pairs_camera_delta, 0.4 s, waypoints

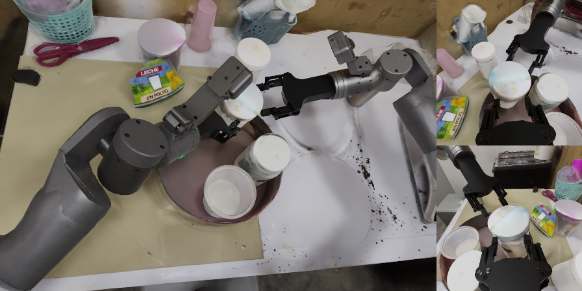R 94 -95 592, -98 20 6, -17 -93 34, 51. L 13 -60 549, 46 -29 84, 69 71 -13, 47. Camera 695, 21 -37 -90

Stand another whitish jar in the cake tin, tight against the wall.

R: position x=+7 y=+26 z=+48 rotation rx=-0.1 ry=-1.0 rz=-1.2 grip=-2 | L: position x=+19 y=+23 z=+54 rotation rx=-0.6 ry=+0.8 rz=+0.4 grip=-2
